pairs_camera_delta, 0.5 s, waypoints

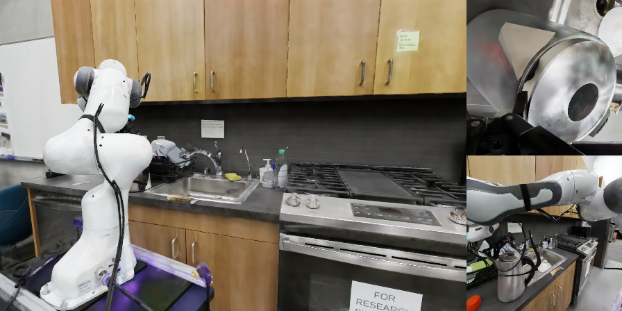R -556 -48 1253, 48 87 12, 88 -47 -8, 89. Camera 501, 0 -99 -14

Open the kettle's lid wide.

position x=+9 y=-24 z=-8 rotation rx=+0.0 ry=-1.5 rz=-0.2
